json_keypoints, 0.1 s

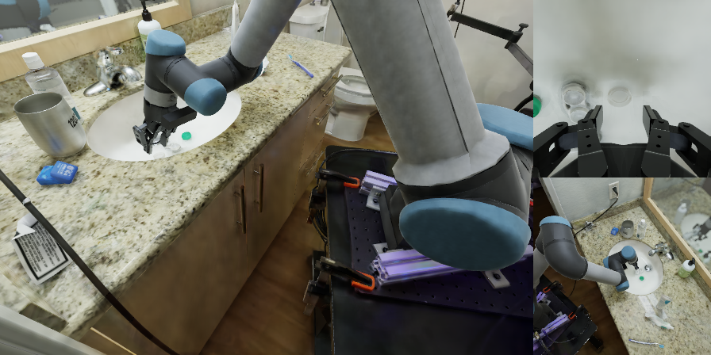R 666 -179 -97, 33 3 -94, 39 90 17, 45. Camera 297 349 372, 7 -69 -72, -99 -13 4
{"arm": {"points": [626.6, -182.6, 16.1, 653.2, -208.3, -102.6, 678.9, -149.4, -91.7]}}

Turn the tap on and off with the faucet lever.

{"arm": {"points": [616.8, -182.9, 35.4, 645.6, -210.0, -82.5, 675.0, -153.1, -70.4]}}
